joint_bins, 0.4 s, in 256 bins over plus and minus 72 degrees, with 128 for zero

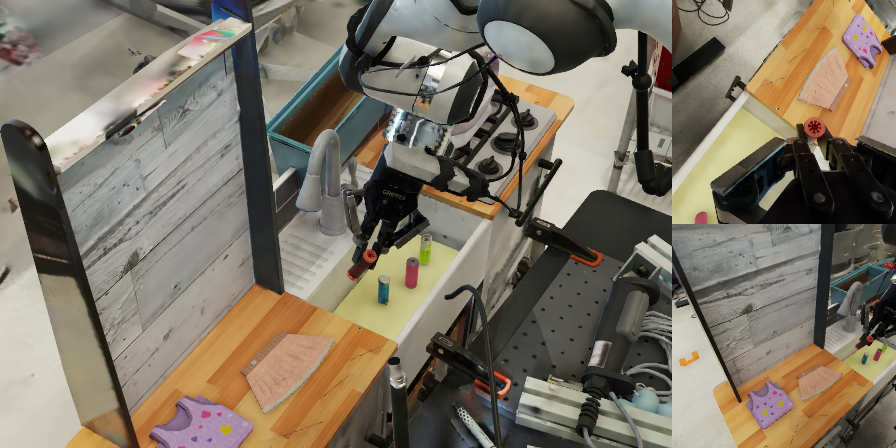R joints 20 57 -33 -107 80 115 -24, 552 17 104, 0 60 -80, 67 60 44, 19. Camera -5 795 1050, 45 -58 -68, -79 -62 0

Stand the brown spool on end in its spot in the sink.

118 150 127 154 125 120 175 1
